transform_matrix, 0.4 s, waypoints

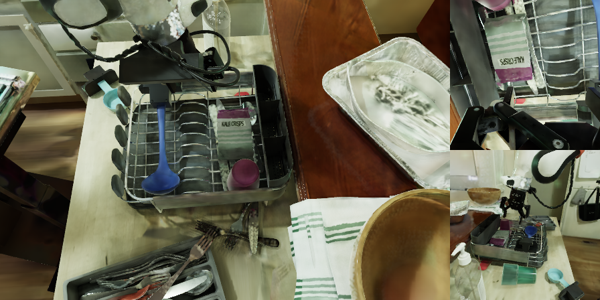R 658 177 215, 21 7 -98, -97 -9 -21, 84. Camera 816 -223 752, -10 45 -89, 97 22 0
matrix: 0.107 -0.973 0.206 0.658 -0.993 -0.095 0.067 0.177 -0.046 -0.212 -0.976 0.215; gripper: 0.084

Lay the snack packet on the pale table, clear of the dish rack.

matrix: 0.302 -0.925 0.230 0.707 -0.953 -0.292 0.076 0.180 -0.003 -0.242 -0.970 0.198
